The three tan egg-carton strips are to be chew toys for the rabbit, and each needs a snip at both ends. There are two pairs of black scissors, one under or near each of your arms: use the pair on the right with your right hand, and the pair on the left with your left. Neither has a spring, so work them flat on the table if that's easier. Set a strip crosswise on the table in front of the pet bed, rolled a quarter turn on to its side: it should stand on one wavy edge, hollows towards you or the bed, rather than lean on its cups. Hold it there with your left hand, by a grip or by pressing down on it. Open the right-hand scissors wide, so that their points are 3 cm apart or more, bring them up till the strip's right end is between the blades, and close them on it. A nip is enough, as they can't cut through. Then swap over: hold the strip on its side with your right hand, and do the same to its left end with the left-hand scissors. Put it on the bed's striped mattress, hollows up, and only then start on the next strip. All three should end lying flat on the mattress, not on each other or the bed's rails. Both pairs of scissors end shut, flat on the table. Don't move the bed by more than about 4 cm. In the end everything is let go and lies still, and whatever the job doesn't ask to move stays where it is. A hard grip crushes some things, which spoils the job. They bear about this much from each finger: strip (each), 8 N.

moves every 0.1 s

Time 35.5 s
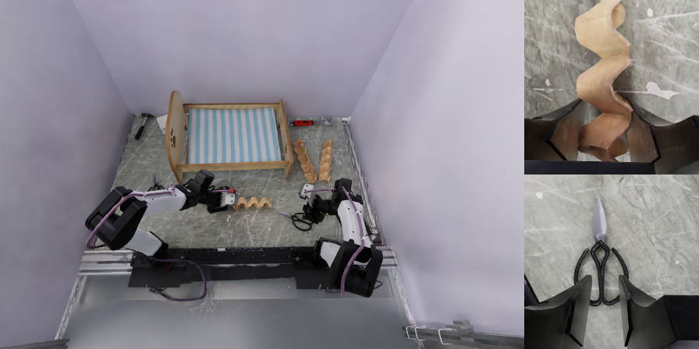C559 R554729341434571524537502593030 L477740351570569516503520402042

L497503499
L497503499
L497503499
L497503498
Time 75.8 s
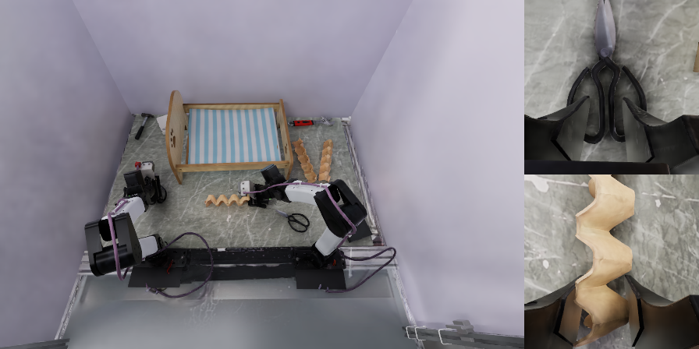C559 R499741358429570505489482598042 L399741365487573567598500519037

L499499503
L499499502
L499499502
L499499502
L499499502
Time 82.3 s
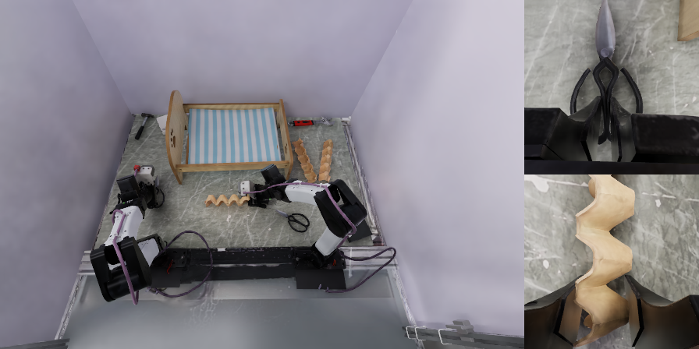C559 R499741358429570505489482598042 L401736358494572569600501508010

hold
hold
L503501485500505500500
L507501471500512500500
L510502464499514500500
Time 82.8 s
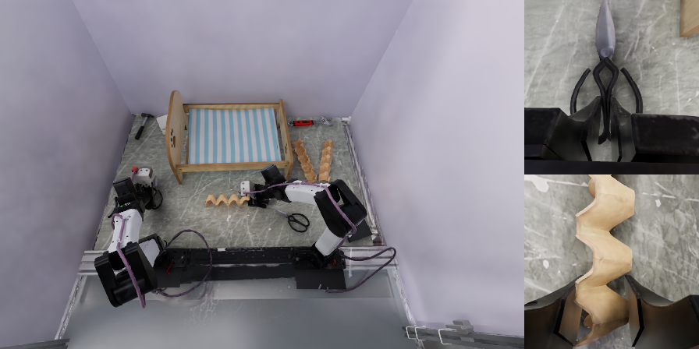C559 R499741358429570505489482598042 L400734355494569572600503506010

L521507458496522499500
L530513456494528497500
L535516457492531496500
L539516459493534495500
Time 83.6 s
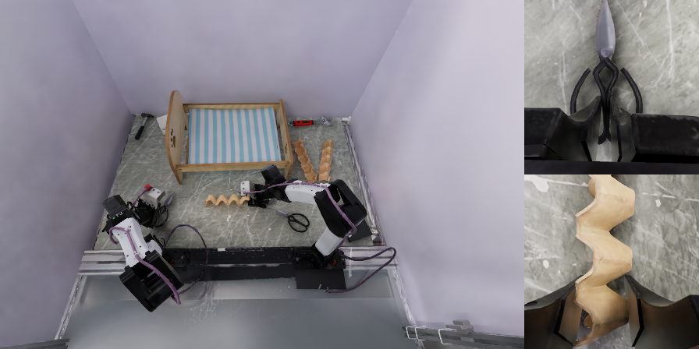C559 R499741358429570505489482598042 L410737338525572564592504460010

L537495484500533495500
L536493486500533496500
L537493485500533495500
L538494484499533495500
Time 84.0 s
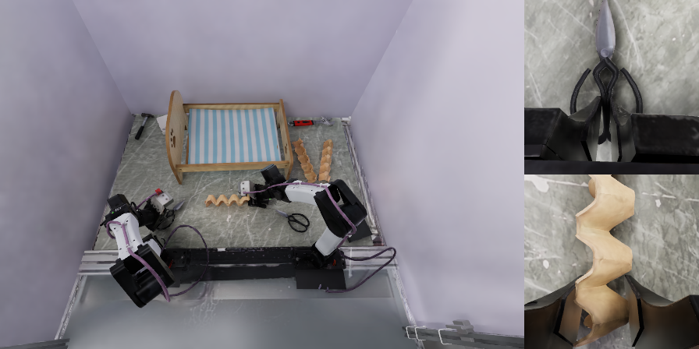C559 R499741358429570505489482598042 L418738335543573552573505432010

L534494484498528494500
L531493486498524494500
L524493488498515494500
L518492490498509494500
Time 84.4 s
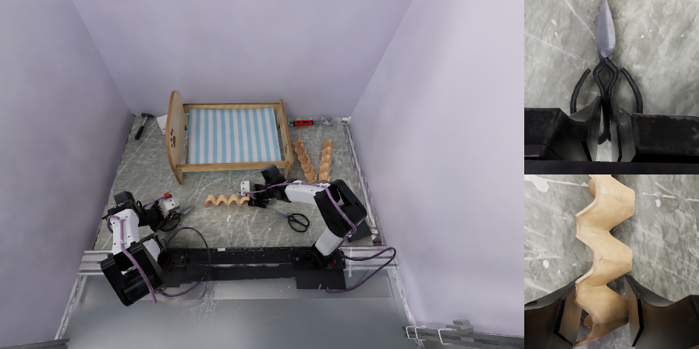C559 R499741358429570505489482598042 L422738333553574543557507418010

L515492491497505493500
L514493492497503493500
L513496492497502493500
L513500492496502493500
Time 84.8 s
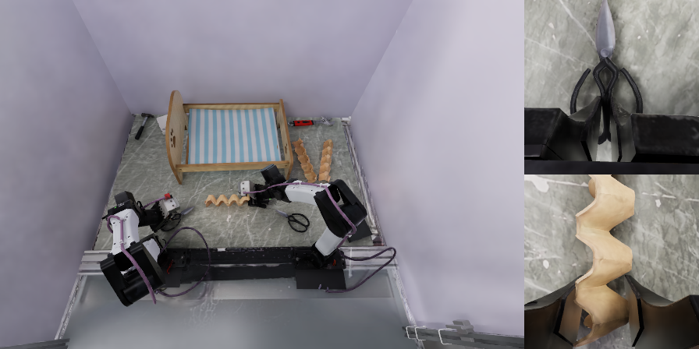C559 R499741358429570505489482598042 L423738333554573542556507417010

L512501492496502493500
L512504492496502494500
L511506492496501494500
L511507492497501495500
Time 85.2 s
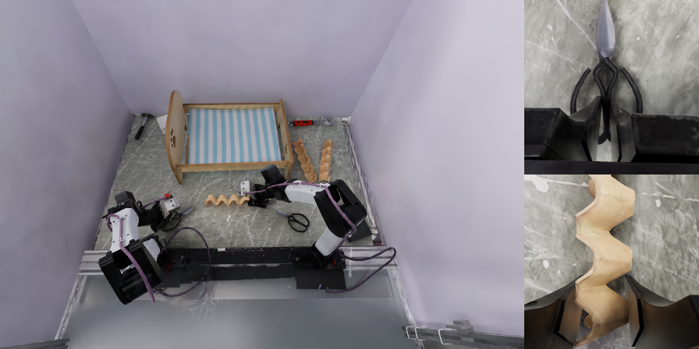C559 R499741358429570505489482598042 L423738333555573542555506417010

L511507491496501494500
L512506489495501494500
L512504489495501494519
L512503489496501494519
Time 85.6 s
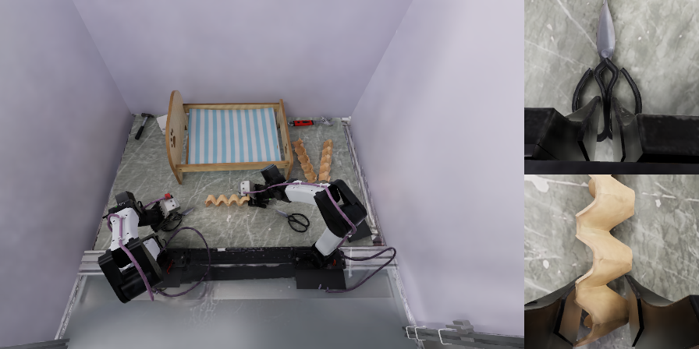C559 R499741358429570505489482598042 L423739334555572542555506417020

L512503489496501495515
L511504489496501495500
L510504489495501495500
L507503491496500496500
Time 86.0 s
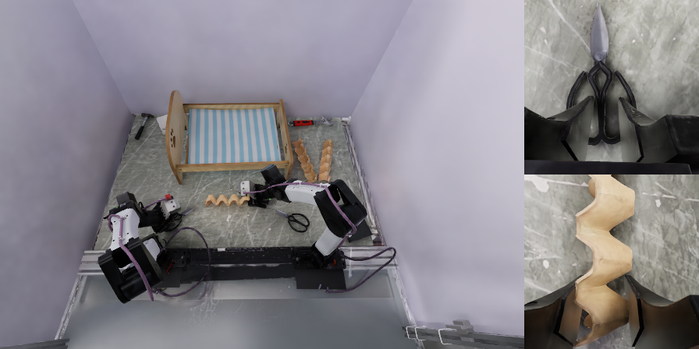C559 R499741358429570505489482598042 L425740333557571541555504416028

L505501494497500498500
L506501497
L507501499
L507502500
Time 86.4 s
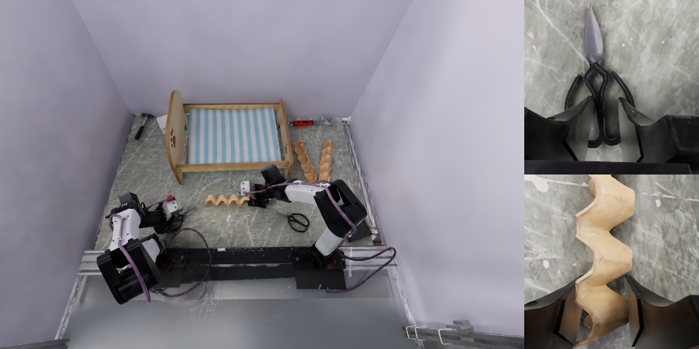C559 R499741358429570505489482598042 L428740331560571537552501415028

L502501502
L498501504499497500500
L497501504500497500500
L496501504
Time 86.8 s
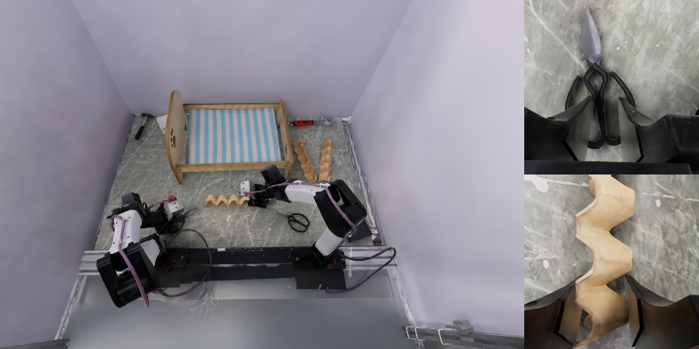C559 R499741358429570505489482598042 L429740331560571537552500415028

L496500505
L496500505
L497500504
L497500503
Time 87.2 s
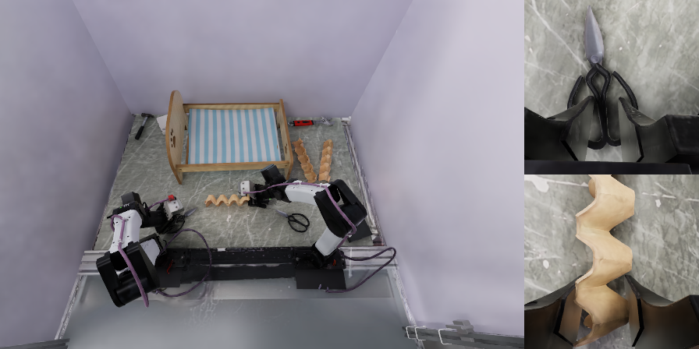C559 R499741358429570505489482598042 L428740331560571538553500415028

L498500502
hold
hold
hold
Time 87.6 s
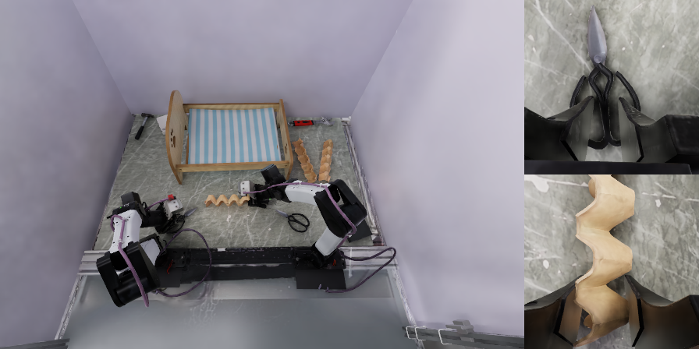C559 R499741358429570505489482598042 L428740332559571538554501416028

hold
L500500500500500501540
L500500500500500501540
L500500500500500501540
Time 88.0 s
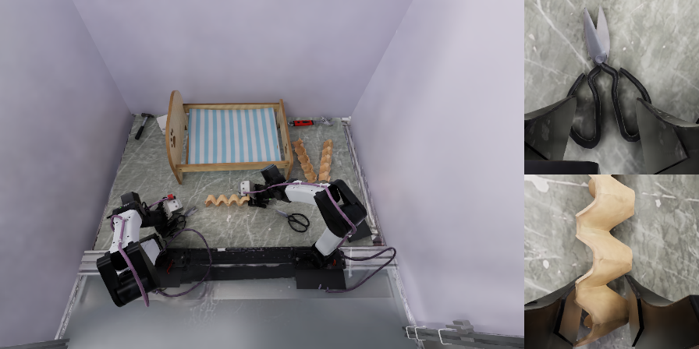C559 R499741358429570505489482598042 L428740332559571539554501416066

L499500499500500501520
L500500499500500501515
L500501499499500501505
hold
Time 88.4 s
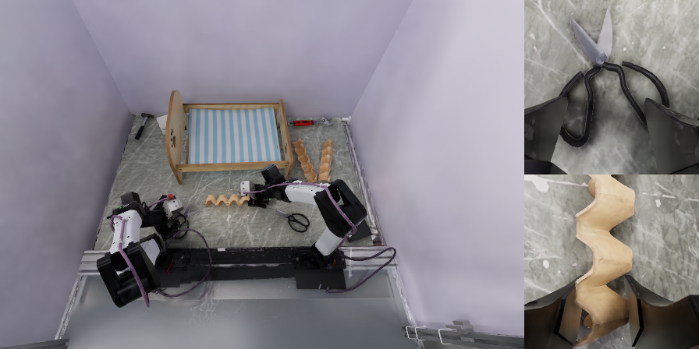C559 R499741358429570505489482598042 L428740332559571539555500417086

hold
hold
L501500502
L503499504500501501500
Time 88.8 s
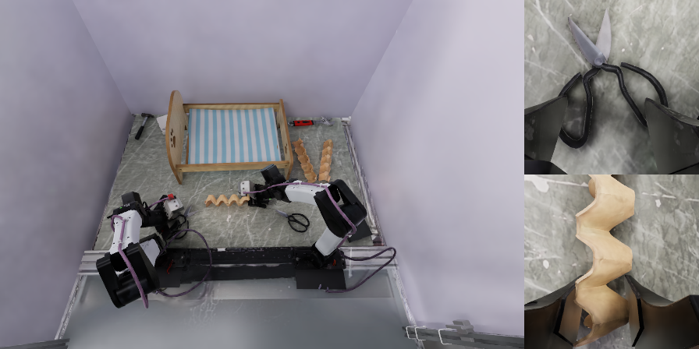C559 R499741358429570505489482598042 L429740332559571538554499416086

L505499507
L504499509
L502500508
L501500508
